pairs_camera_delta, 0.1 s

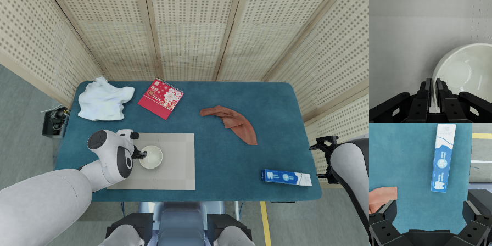R 467 138 568, -1 37 93, -2 93 -37, 85. L -226 171 812, 17 36 92, 99 -5 -16, 7. Camera 881, 1 -36 -93

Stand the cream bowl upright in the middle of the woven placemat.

L: position x=+0 y=-1 z=-2 grip=+27
